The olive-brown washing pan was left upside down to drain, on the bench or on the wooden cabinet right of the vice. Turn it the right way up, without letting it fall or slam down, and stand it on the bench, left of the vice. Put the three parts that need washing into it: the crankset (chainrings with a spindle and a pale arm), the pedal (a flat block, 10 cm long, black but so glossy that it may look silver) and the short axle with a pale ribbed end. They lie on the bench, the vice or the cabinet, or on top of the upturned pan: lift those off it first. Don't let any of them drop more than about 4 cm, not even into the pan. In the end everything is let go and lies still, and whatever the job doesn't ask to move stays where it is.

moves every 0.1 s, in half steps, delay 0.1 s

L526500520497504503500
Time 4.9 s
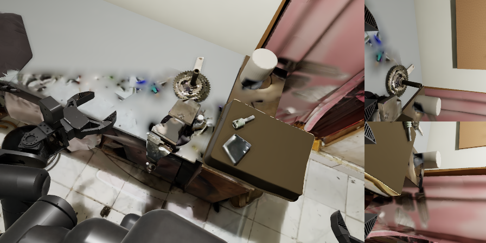C565 R632651258499527596600501501094e567675171 L455651334560527575578500437095e412673217

L551498541494510506500
L589490564493518509500
L607490579491518510500
L629490569490522512500e510474688
L640494552488522515500e531460676
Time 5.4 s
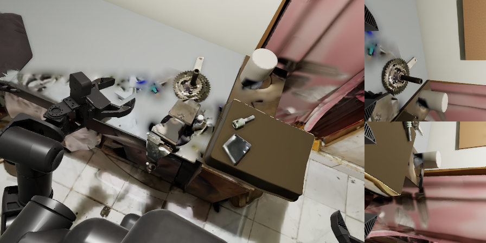C565 R632651258499527596600501501094e567675171 L473651348565538566571501430095e410672249

L643498521487520517500
L649500494487520517500
L639504467488518519500
L637512445486514520500e551436601
L636520424484512521500e563450582
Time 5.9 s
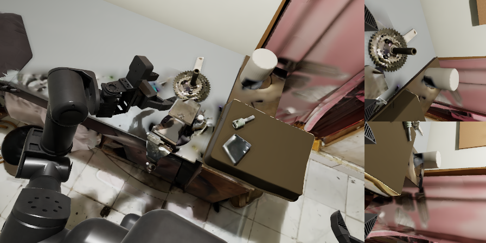C565 R632651258499527596600501501094e567675171 L506652348567553552560502420095e418660282

L639526408484510521500e565452570
L636538394485506518500e566462553
L624548390487502517500
L605552390491498512500
L597550391494496508500e571512498
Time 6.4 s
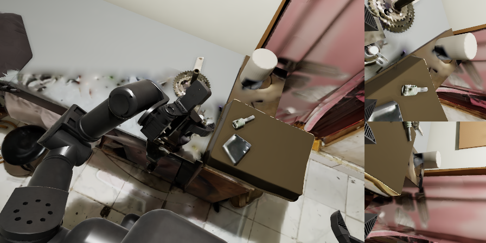C565 R632651258499527596600501501094e567675171 L536659327560566545559501419095e433653295

L584552389494494506500e561514491
L571548396496492506500
L553538417497494503500
L538532435497496503500e520474520
L517514471e506472523
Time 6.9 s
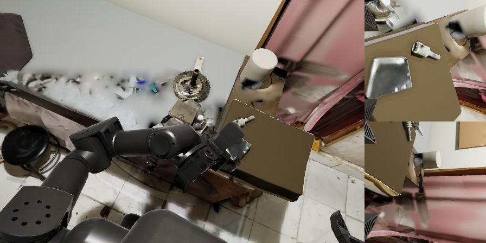C565 R632651258499527596600501501094e567675171 L553669304554571546565499424095e448656292

L505504490
hold
hold
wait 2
L522522507500492500500
L543540519500484500500
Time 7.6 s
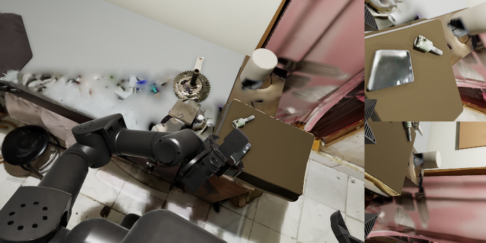C565 R632651258499527596600501501094e567675171 L556671303553570547567500426095e449653295

L549554519498486501500e537500495
L543554525498490501500e529490503
L531542527
L522534520
L513520512501500502460
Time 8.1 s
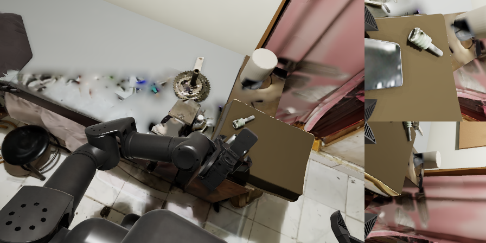C565 R632651258499527596600501501094e567675171 L565681308549571551573500432095e456654294

L506510504501500502460e502484512
L504502501500500500460e500484513
L501500502500500500460
L500474500500500500460
L500446500500500500460
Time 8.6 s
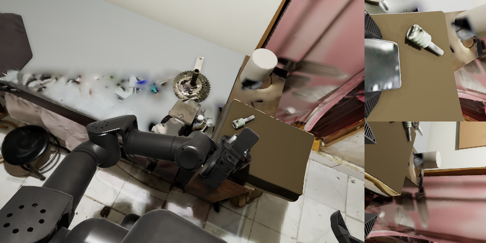C565 R632651258499527596600501501094e567675171 L566683309548571551573500432075e457651295

L500420506503500497460
L500410513506500494490
L501442508504500494490e498464524
L502474506e495476517
L501496502
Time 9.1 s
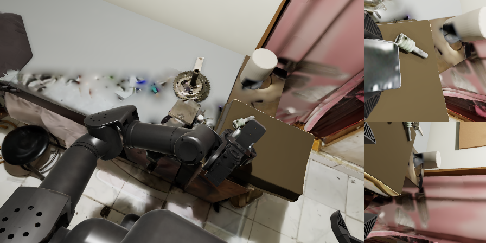C565 R632651258499527596600501501094e567675171 L566669310549570553573500432075e457645299

hold
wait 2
L482474515508502493490
L464450530514504486490
L434434560523502481490
L416428575528504477490
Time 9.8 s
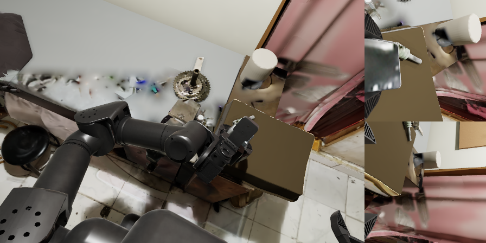C565 R632651258499527596600501501094e567675171 L562666313552565555572501431075e452644301

L397452586518504485490e353470506
L390472590508504493490
L386476598495502504490
L384476599486502514490
L398496596480500520490
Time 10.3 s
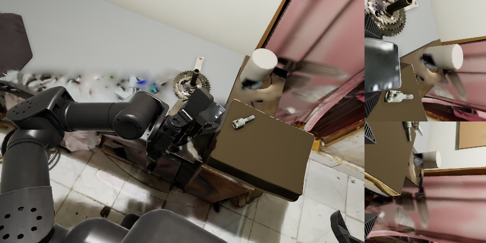C565 R632651258499527596600501501094e567675171 L538658332561555557568502426075e418635302

L407526591475500524490
L449564552484500514490e492506494
L478586529497496503490e494542483
L502586493
L501558496
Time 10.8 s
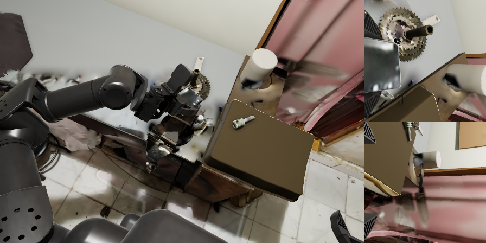C565 R632651258499527596600501501094e567675171 L520670348553571547566501425075e410630300

L502540499
L499538498
L499522498500498500516
L500512500500498500515
L500504500500500500514
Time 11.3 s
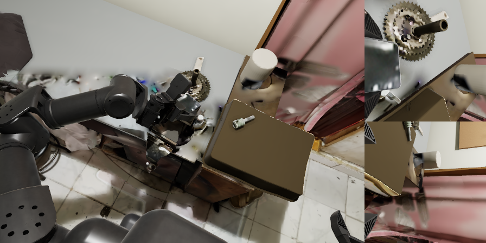C565 R632651258499527596600501501094e567675171 L520679348552571547567500426079e410634298

L499504498498500501508
L499504498
hold
hold
hold
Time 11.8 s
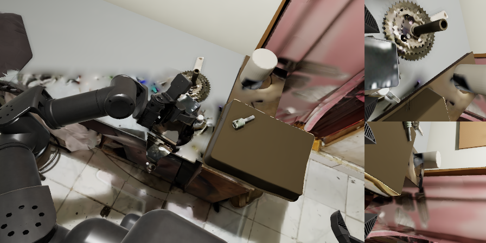C565 R632651258499527596600501501094e567675171 L521679348553571547567500426090e409633298

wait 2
L488474490
L476446479
L475406471504502499500
L478384461505504496500
L543424461505514496490
L606476469504520499490e589528536
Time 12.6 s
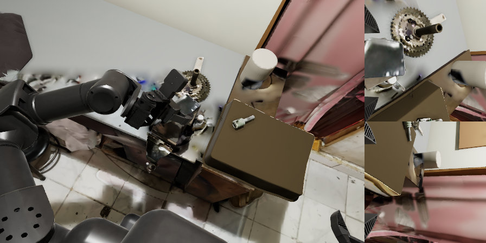C565 R632651258499527596600501501094e567675171 L517664339553571545565500424090e407628299

L635514462500524500483e619542536
L633522467499524498487
L621520470499522498485
L609520472500520500490
L582514481500514500491
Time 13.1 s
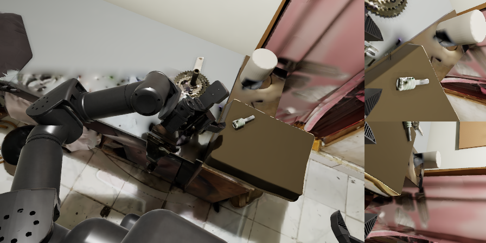C565 R632651258499527596600501501094e567675171 L548667331562570534548500412070e431634306

L561510487500510500494e559508500
L530504496e533508499
L510498499
L500492506
L500494506
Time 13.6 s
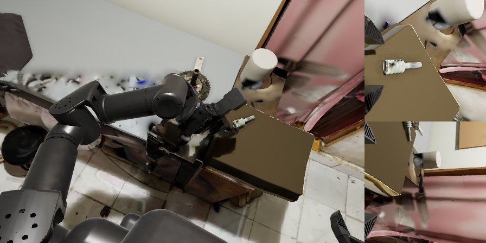C565 R632651258499527596600501501094e567675171 L559669328564571530542500409063e442635306

L500494506
L499492504
L499494503
hold
hold
hold
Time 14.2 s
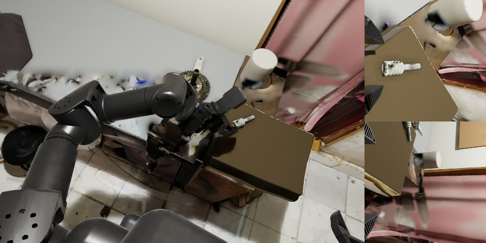C565 R632651258499527596600501501094e567675171 L559669328564571530542500409063e443635306

L524520502500496500500
L547540507500494500500
L554556504
L547560507497498503500
L536550511
L528542507
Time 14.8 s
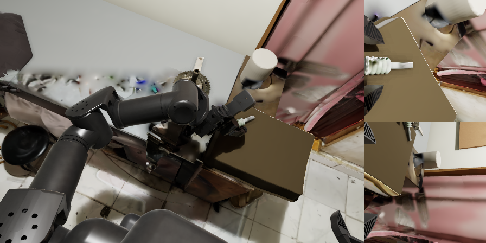C565 R632651258499527596600501501094e567675171 L569677331564570532546500411063e451638304

L515526505501500502460
L506516500501500502460
L502508499501500502460
L501508496501500502463
L501506496501500502473
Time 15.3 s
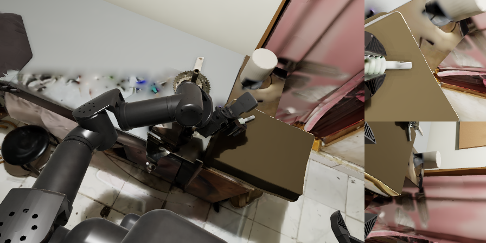C565 R632651258499527596600501501094e567675171 L572681333563570533546500411028e454638304

L501506496501500502473
L501480496498502501473
L501454496
L496428506
L494414513
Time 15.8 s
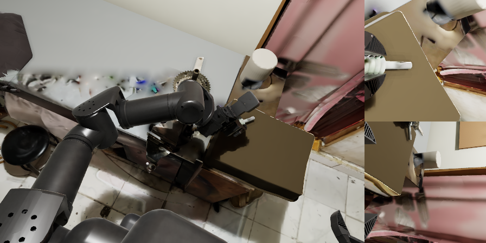C565 R632651258499527596600501501094e567675171 L571679331562572531545500411028e454637304

L497442510
L501472508
L501490504
L501492504
L501492504
L501494502
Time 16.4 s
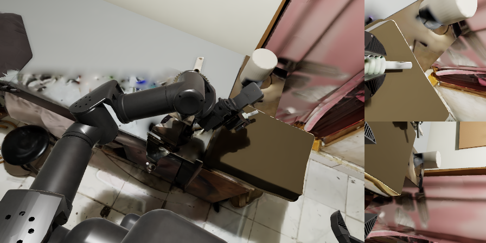C565 R632651258499527596600501501094e567675171 L571669332563571532546500411028e454633306

L501496502
hold
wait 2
L468494511500494500490
L438490522500492500490
L403488537502488499490
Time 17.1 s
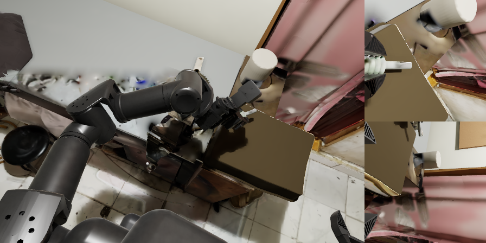C565 R632651258499527596600501501094e567675171 L567667334562571533548500412028e450633306

L383486540500486500490
L371484544500486500490
L369482545500486500490e400508483
L367486545501486502490e402506476
L367488545500484500490
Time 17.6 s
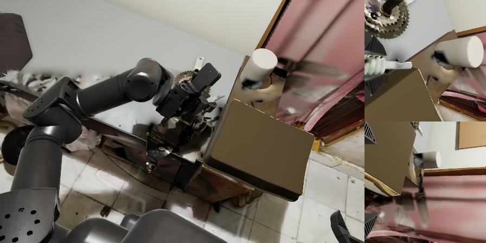C565 R632651258499527596600501501094e567675171 L536663345557571541558500419028e426633304

L366490546500484500490
L366490546500484500490
L366492548500484500490
L364494548500484500490
L362498547500484500490e419474446
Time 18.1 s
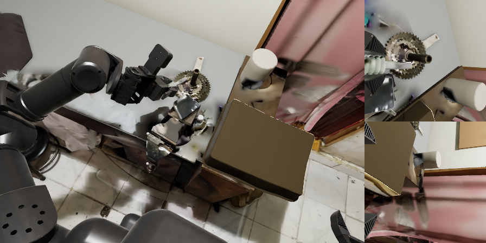C565 R632651258499527596600501501094e567675171 L502660357551571548569500427028e401628295

L364500547501484502490e425470444
L364502547501484502490
L362502547500484500490
L358506549498482501490
L358510549499482503490
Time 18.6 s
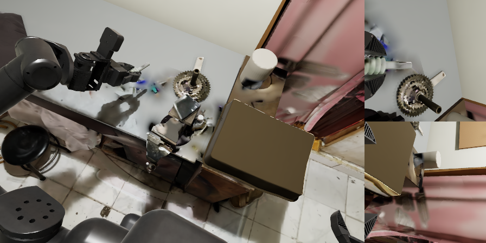C565 R632651258499527596600501501094e567675171 L468659369545570555578499437028e383616281

L358514549499484503490
L358520549499482503490
L355534546497482503490
L356538543497482503490e496456482
L354540544497482503490e499472492
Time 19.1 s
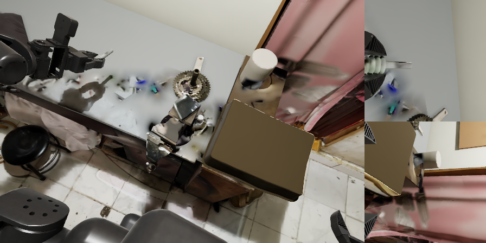C565 R632651258499527596600501501094e567675171 L434660382538570561585500448028e376600272

L356540543497484503490
L357540547498482501490
L357548545498482501490
L362554541498482501490
L363544545500482500490
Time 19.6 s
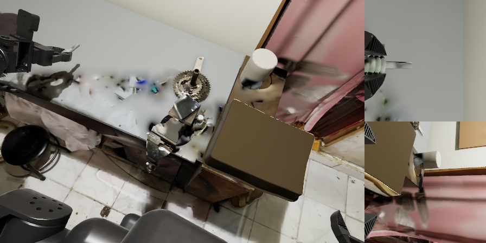C565 R632651258499527596600501501094e567675171 L399670393528571565591500460028e377603273

L383566540500484500490
L404590534499486498490
L451604518499492496490
L481602507501494496490
L495584498
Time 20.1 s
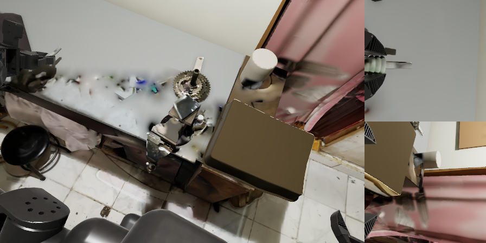C565 R632651258499527596600501501094e567675171 L377689402522570568595500469028e383623280

L495568493
L497544497
L498540494
L498528494497500503517
L497518497499500503517
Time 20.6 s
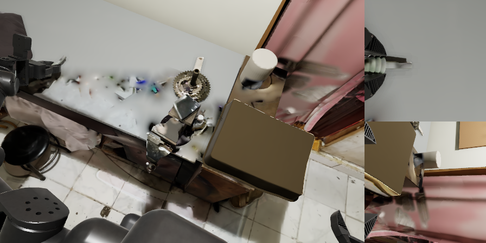C565 R632651258499527596600501501094e567675171 L377701402522570568595500469028e387630282

L497510497498500501515
L497514492496500501507
L499512492
L499514492
L499514492
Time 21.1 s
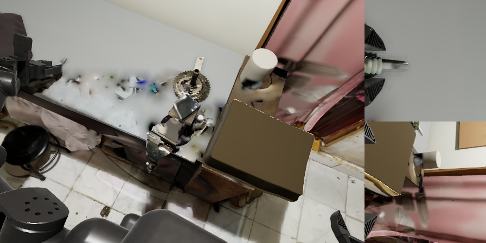C565 R632651258499527596600501501094e567675171 L377701402522570568595500469043e388630283

L498510494
L499506496
L499504498
hold
hold
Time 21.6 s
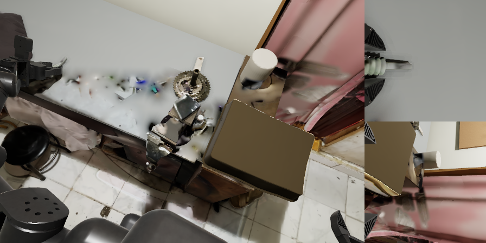C565 R632651258499527596600501501094e566676171 L376703401521571567595501469043e387629282

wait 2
R486526486505506515500 L494470483
R475552471511510530500 L490440467
R462580458516516545500 L486404454505504502500
R475552471510512528500e428502483 L502436465503506503500
R473562467510514533500 L511448460498508507500
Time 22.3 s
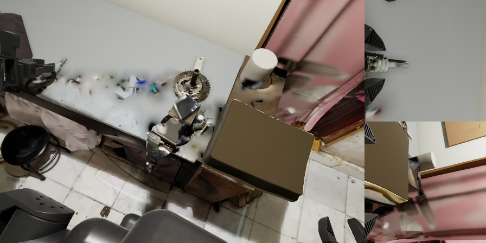C565 R626661253501519598597522495094e552677170 L374689395522569569595500469043e379615275

R480538480506510523500 L514460463501504502500
R469574467507516542500e450440378 L543454459512512515500
R455578474517518553500 L603464448521522516500
R448604474515522567500e446416385 L636452447527528516506
R447598487517522566500e460432423 L637450451529528515506
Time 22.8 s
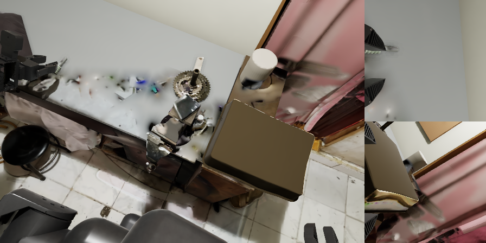C565 R619673249510507599583555488094e540667149 L388675387524561575591514460044e378589271

R445578511518520563500 L640448452528528513507
R447570523518520563500 L639444455530528513505
R448550544522520560500e488488490 L640444457530528513506
R449546554520520561500e492496496 L638446457531528515500
R449534565518518557500 L641440460533528514505
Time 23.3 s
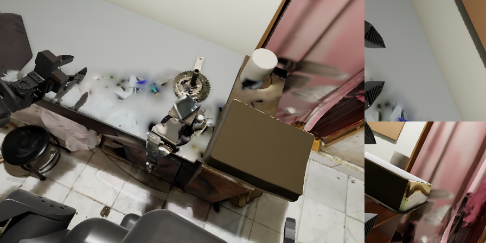C565 R608689254529499596538592490094e533659140 L422662376535544583575540447052e379578267

R455524569517516553500 L645432461532530512500
R467510561517514541500e502518518 L643436460531528515505
R474506547512510528500e509514514 L642434462533528514500
R483506525505504515500 L639438461530528513505
R491502512 L629442462529526511500
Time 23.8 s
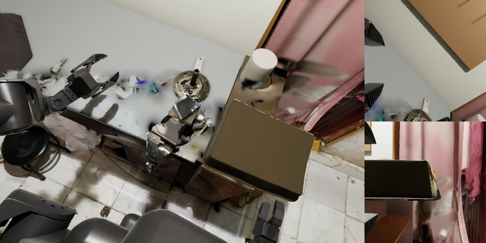C565 R599694268541500591501600500094e533661143 L456647367550526583554565447058e381576268

Re534494483 L600452471522520509500
Re546492479 L575464478515514505500
R494500500 L541478490510508503500
R496500499 L519490493
L506496498
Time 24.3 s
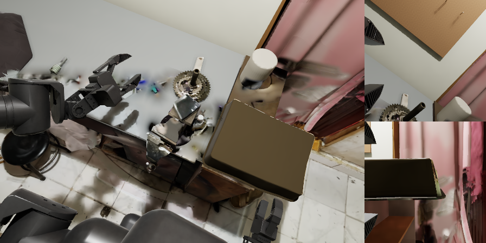C565 R599694269541500591500600500094e537661142 L473639361559518579543575451060e381578271

L504494501
L506494498
L506494498
L504496499
hold
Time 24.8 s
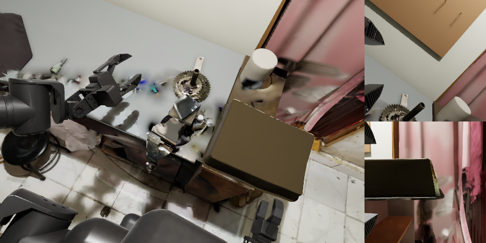C565 R599694268541500591500600500094e538661142 L474639361559518579543576451060e381578271

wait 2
R510500522
R517498543
R525494559e556530531
R526496561e566528531
R523496564
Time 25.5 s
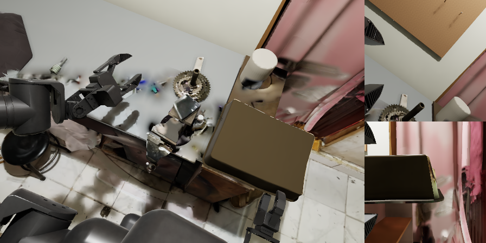C565 R603694276542500591500600500094e544665146 L474639361559517579543576451060e381578271

R523496564
R524496555e550522539
R522496550e554514534
R509486531
R502474512
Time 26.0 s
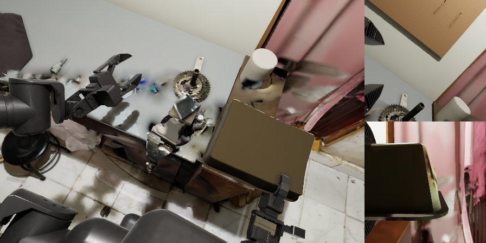C565 R608693289542500591500600500094e555671155 L474639361559517579543576451060e381578271

R500462500502498499500
R500458494506500498500e518488485
R500440494509500497492e518488485
R497422499511498496492
R501410504516500496485 L528498488502502495500
